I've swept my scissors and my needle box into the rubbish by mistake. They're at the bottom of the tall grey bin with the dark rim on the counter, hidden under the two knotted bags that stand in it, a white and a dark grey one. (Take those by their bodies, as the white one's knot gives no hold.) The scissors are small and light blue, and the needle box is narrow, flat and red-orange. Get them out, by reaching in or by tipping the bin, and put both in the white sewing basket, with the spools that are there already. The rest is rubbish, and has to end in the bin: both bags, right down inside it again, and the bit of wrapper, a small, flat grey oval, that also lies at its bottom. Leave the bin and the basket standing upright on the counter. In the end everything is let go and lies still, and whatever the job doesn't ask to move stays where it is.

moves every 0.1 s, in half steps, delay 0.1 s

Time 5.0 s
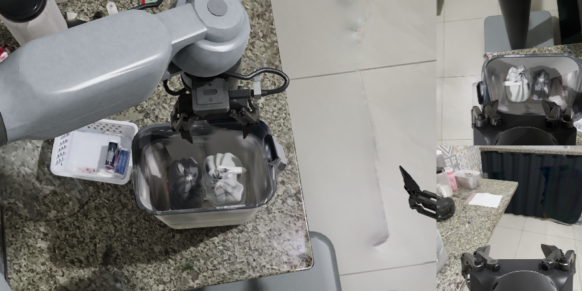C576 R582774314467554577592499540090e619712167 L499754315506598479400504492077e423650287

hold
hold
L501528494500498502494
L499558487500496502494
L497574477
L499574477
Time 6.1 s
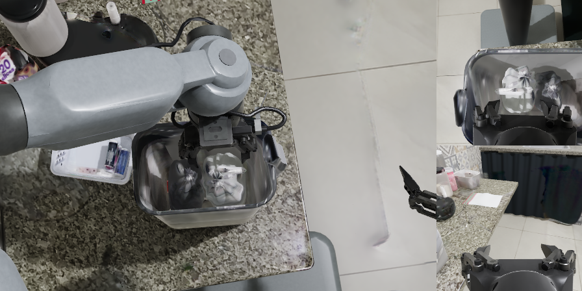C576 R582774314467554577592499540090e619712167 L501781310506598480401504490072e424664293

L504550484
L502526492498500500460
L499510496498500500460e495516503
L500502502500500500460e494510501
L500502502500498500460
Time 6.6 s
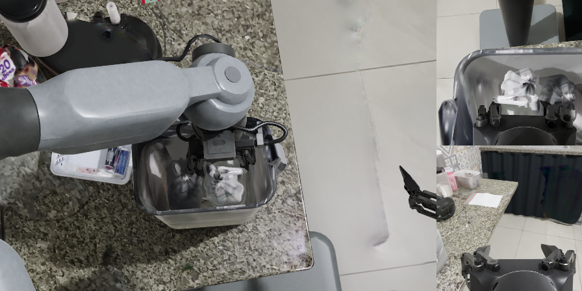C576 R582774314467554577592499540090e619712167 L501787308506598479400504491060e425669296

L500500502500498500460
L500500500500498500460
L500480500
L500458502
L499418504503502503490
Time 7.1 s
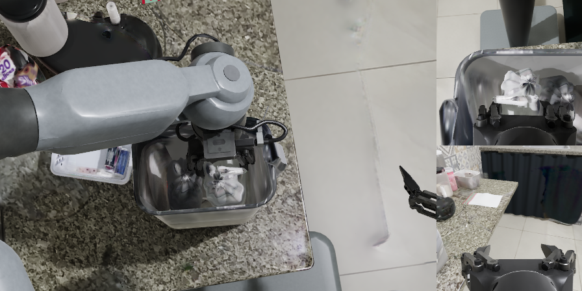C576 R582774314467554577592499540090e619712167 L501785308506597478401503490060e425668295

L501394504503504505490
L503384503505504505490e496438474
L502388502505502503490
L500388498506502501490
L498388498506502501490
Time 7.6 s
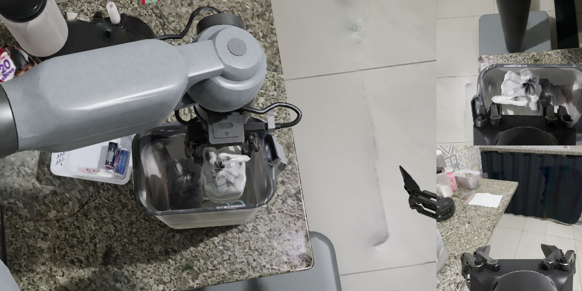C576 R582774314467554577592499540090e619712167 L501760308501598480400500491060e424654289

L499386496506502499490e502414447
L499386496506502499490e508408440
L494388499508500502490
L494390499506500501490
L498386500506500499490e510430437
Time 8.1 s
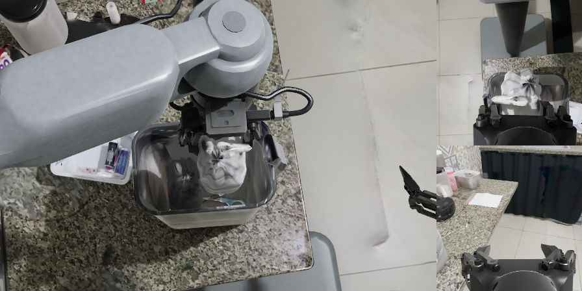C576 R582774314467554577592499540090e619712167 L500732306501599483400499492060e423637277

L500386502508500500490e518426430
L497432505508500502490
L499478506
hold
hold
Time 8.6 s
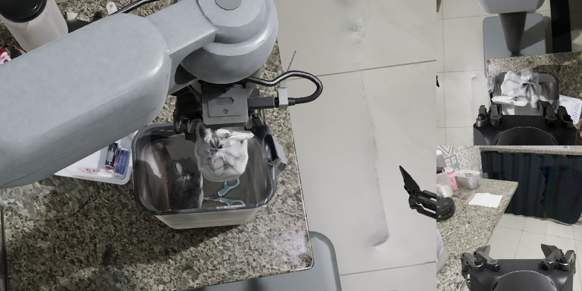C576 R582774314467554577592499540090e619712167 L500716306501599487400500492060e424627266

L472498489500498500490
L445496479500496500490
L430496474500494500490e457484439
L432498472500494500490e464480432
L430498474502494502490
L430498474500494502490
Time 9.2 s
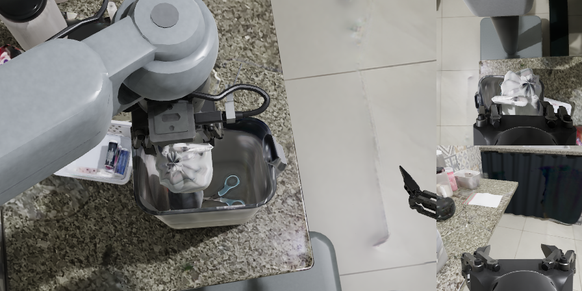C576 R582774314467554577592499540090e619712167 L486715301502599487401501487060e415625256

L431498472500494500490
L432498472e462500434
L432502472500496500490e469496431
L434502473500492502490
L434508473500492500490
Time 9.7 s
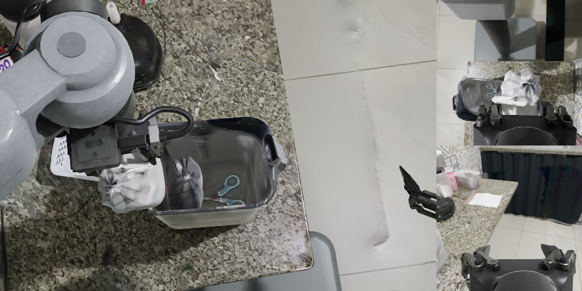C576 R582774314467554577592499540090e619712167 L469715295503599487402501482060e404627241

L434512475500494500490
L436522473500494500490e468518443
L440530474500492500490e474514443
L444538475500494500490
L450546478498496500490
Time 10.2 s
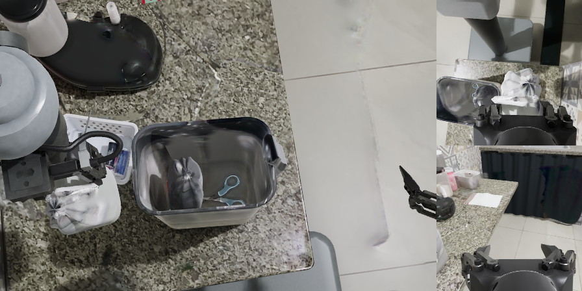C576 R582774314467554577592499540090e619712167 L451721289504599487403501475060e394634228

L462554479496498499490e480524481
L467560482494500499490e486516489
L473562484
L478566487494500499490
L487570487494500499490
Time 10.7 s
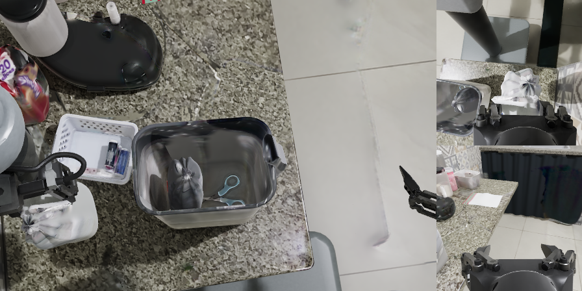C576 R582774314467554577592499540090e619712167 L443735286505599485403501474060e388641226

L490572490494500499490e491516521
L494570490e495514523
L492570490494502499490
L496572491
L496572491494500499490
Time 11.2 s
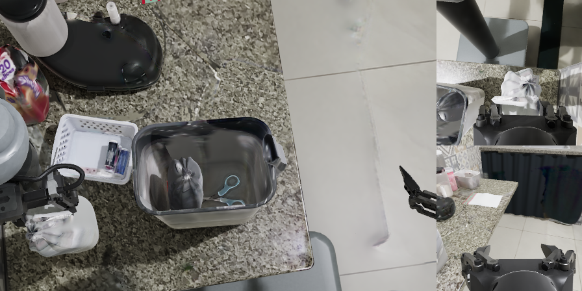C576 R582774314467554577592499540090e619712167 L440753285506598482403501475060e385647231

L496570491
L494570492496500499490
L494570492494498499490
L495570493
L497564497
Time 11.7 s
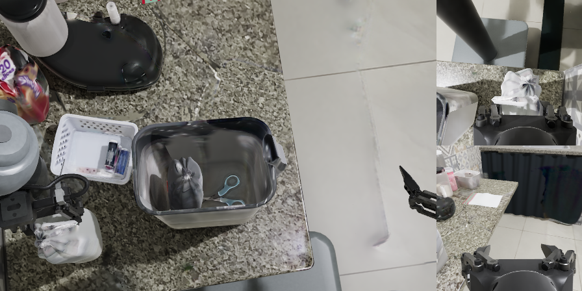C576 R582774314467554577592499540090e619712167 L439771283506597478403501475060e383655239

L498554498
L500542500
L502522500
L502518500
L501520504
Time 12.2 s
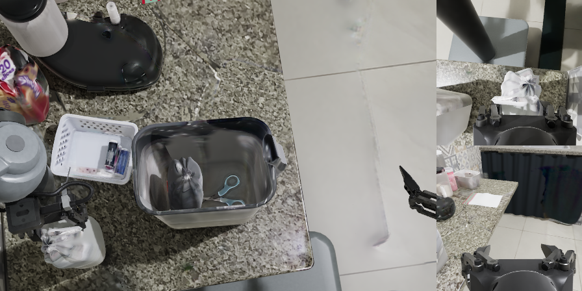C576 R582774314467554577592499540090e619712167 L438782283507597477403501474060e382660245

L500520502
L502516502
L502514502
L502514502
L502514502
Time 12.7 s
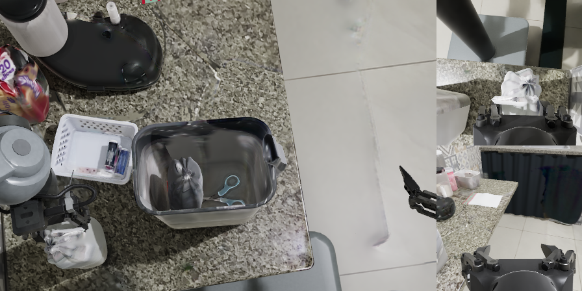C576 R582774314467554577592499540090e619712167 L438787283507597477403500474060e382662247

L502512502
L502506502500502500514
L501500504500502500512
L501498504500500500510
hold
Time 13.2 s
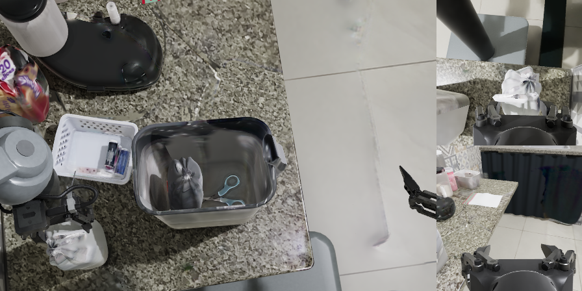C576 R582774314467554577592499540090e619712167 L438789283506597477403500474070e383662248

hold
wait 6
L496452509
L493406521
L490384535
L490384535
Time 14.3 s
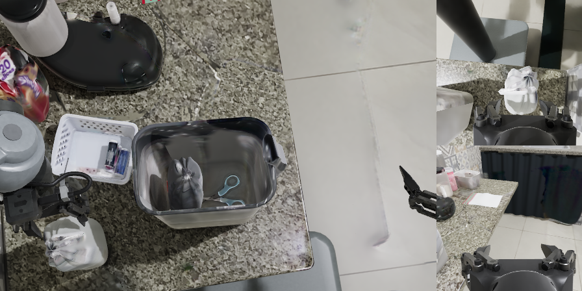C576 R582774314467554577592499540090e619712167 L438777285507597476403500474070e383657245

L502390535506502501500
L517394535508502502500e523448481
L539428527513504505500
L554460525521506507500
L568482507519510506500
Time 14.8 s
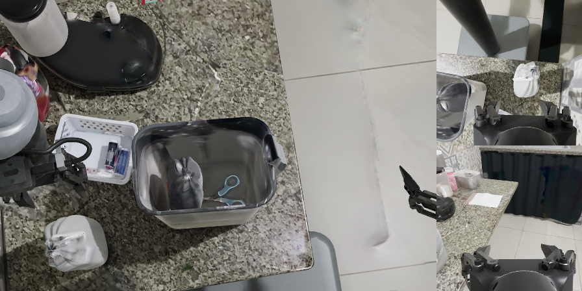C576 R582774314467554577592499540090e619712167 L443753293505598483403500475070e389644240

L570490506517510506500
L571496504515510506500e530478538
L569500503515508506500e534478541
L571502504517508506500
L571504504517510506500
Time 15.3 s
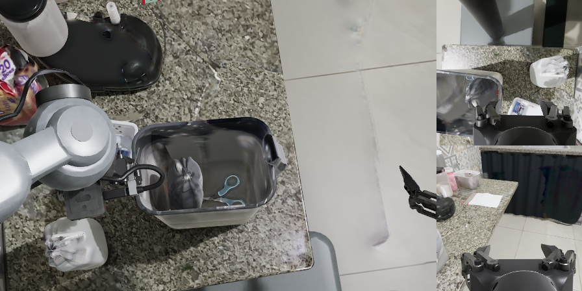C576 R582774314467554577592499540090e619712167 L461751296499600499402498480070e397637249

L569508502515510506500
L569510503515508506500
L563512502513508505500
L553512500511506505500
L543510500509504504500
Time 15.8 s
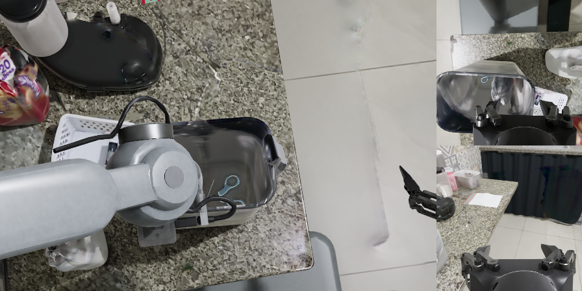C576 R582774314467554577592499540090e619712167 L477753298494599513401496485070e412630261

L525506498503504503500
L519506498504504501500
L520506503
L520506501503504503500
L518504502503502503500
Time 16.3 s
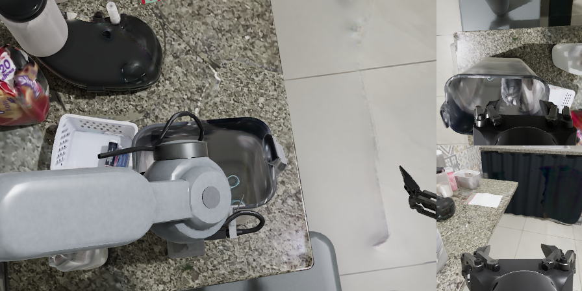C576 R582774314467554577592499540090e619712167 L484755298492598518401494488070e421629267

L518502502504502501500
L516502502e506512518
L514504501504502501500e504514519
L516504504
L510502502
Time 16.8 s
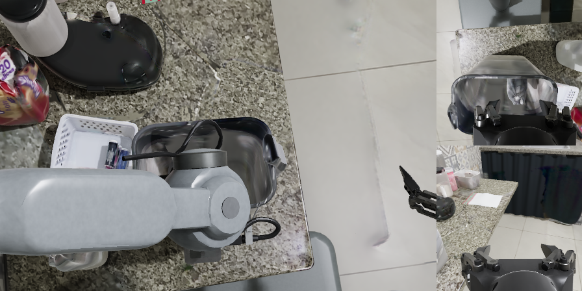C576 R582774314467554577592499540090e619712167 L489756299491597521401494489070e425630271

L502500502
hold
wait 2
L496524507
L493550515
L491564514
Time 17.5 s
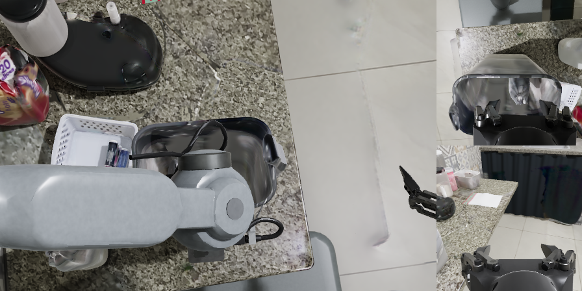C576 R582774314467554577592499540090e619712167 L489759300492597522401494489070e427632274

L491564514e499554549
L493564515e495560550
L493566511
L493566513
L491566512
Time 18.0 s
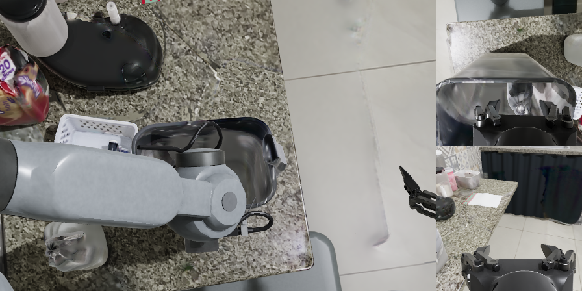C576 R582774314467554577592499540090e619712167 L487775304492597522401494489070e428643285

L491564512e492566537
L493564513e484574533
L496554507
L496542507
L497522505498500500460
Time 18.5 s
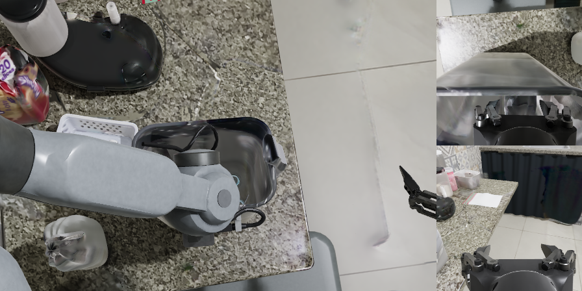C576 R582774314467554577592499540090e619712167 L486790307491597522401494489070e428656292

L498508502498500500460e489516502
L498502502500498500460e489512502
L500502500500498500460
L500502500500500500460
L498502500500500500460
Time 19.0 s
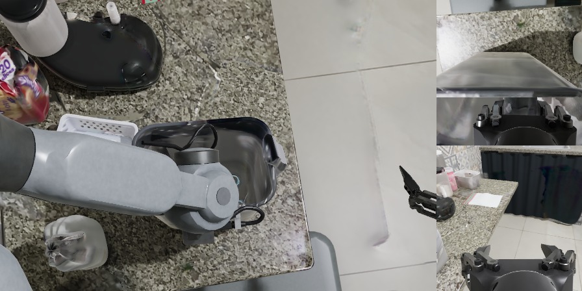C576 R582774314467554577592499540090e619712167 L486791307491597521401494489052e427658293

L500480500
L500456502
L502418509495500497490
L507396516491500494490e439458445
L507384524495500493490e442458442
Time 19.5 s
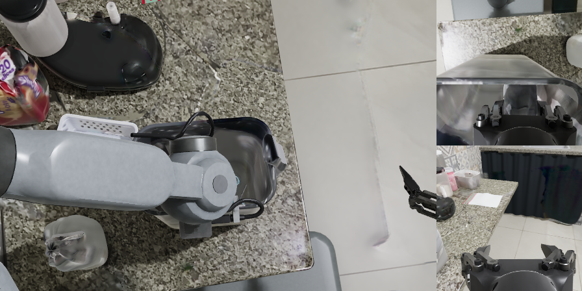C576 R582774314467554577592499540090e619712167 L485781306492598516401494489052e423653288

L509384523497500493490
L506382518
L507384516
L508384512
L508384512
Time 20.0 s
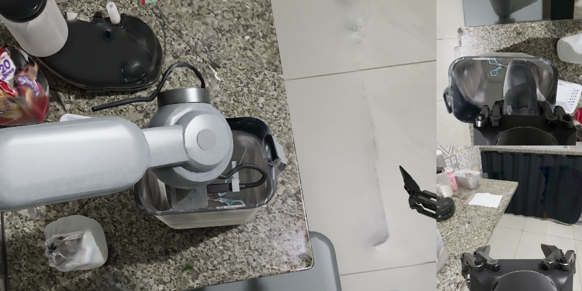C576 R582774314467554577592499540090e619712167 L486753308495599512401496489052e414642274

L508382512
L506382512
L506382512e513438435
L508382512e522432431
L503426513
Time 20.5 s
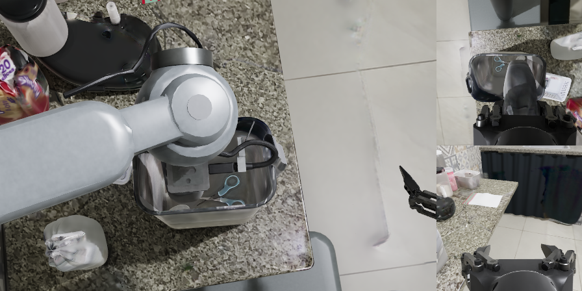C576 R582774314467554577592499540090e619712167 L487725308495599512401497490052e413631262

L500474510
hold
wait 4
L508498528
L518498555502500500490
L521498570504498501490e552480522
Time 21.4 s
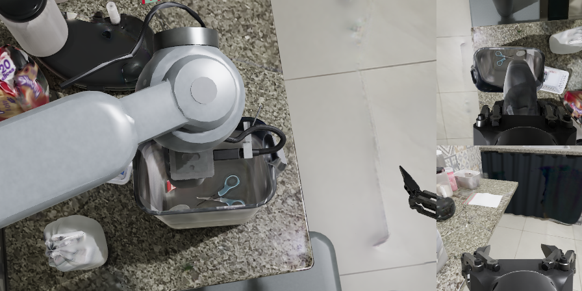C576 R582774314467554577592499540090e619712167 L489719313495599514401496490052e417626259

L521498568e558478517
L519494570503498503490
L520496572504498501490
L521500570504500501490
L521502570504498501490
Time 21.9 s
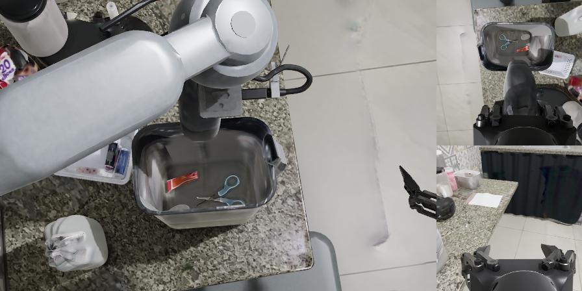C576 R582774314467554577592499540090e619712167 L494719330493598517401494490052e429624266

L521512568504498501490
L520520566504500501490
L517532559504500501490
L518540555
L514552546
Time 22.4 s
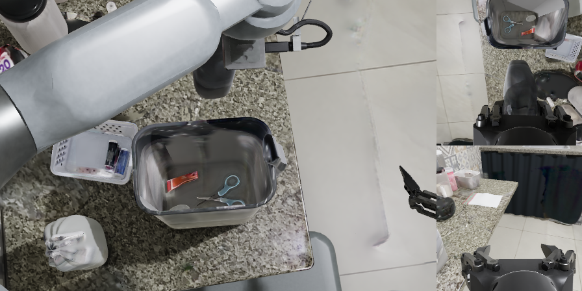C576 R582774314467554577592499540090e619712167 L500723346491597521401493490052e437629276

L509558541e507550549
L507562532e497556549
L509566525
L508566518
L505570513
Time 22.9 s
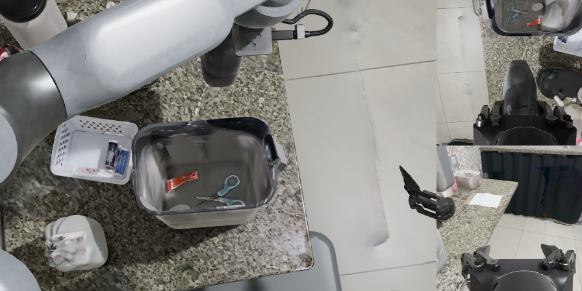C576 R582774314467554577592499540090e619712167 L502738354491597521401493490052e440640286

L500570510e490558535
L500570508e486566536
L503572503
L505570505
L501572506e494560525
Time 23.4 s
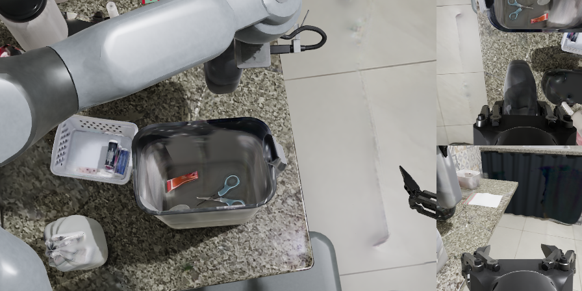C576 R582774314467554577592499540090e619712167 L503756356491597521401494490052e440652294

L499572504e490568526
L502572502
L503570505
L501570506
L499572504e496570518
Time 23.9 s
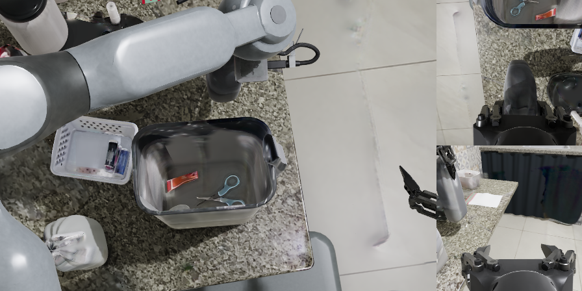C576 R582774314467554577592499540090e619712167 L503774358492597521401494490052e440665299

L499544504e487562511
L501540496
L503538503
L500544500
L498528500e491544504
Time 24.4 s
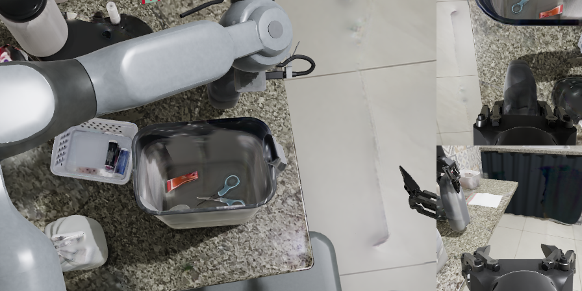C576 R582774314467554577592499540090e619712167 L503785358492597521401494490052e439676302

L498522502e487546503
L502524500
L500522500
L500518502
L500518500e494534501
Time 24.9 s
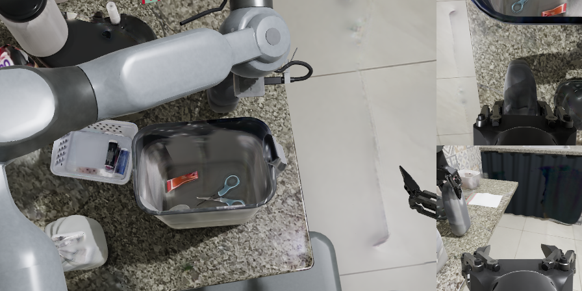C576 R582774314467554577592499540090e619712167 L503791358491597521401494490052e438684302

L500518500e492540500
L500518498
L500514502
L500508502502500500519
L500508498502500500519
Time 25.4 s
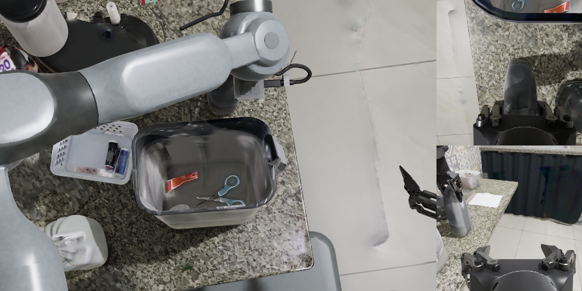C576 R582774314467554577592499540090e619712167 L503794359491597521401493489052e437689302

L501506494500500500516
L501506494498500500505
L499506494
L499506496
L501506496
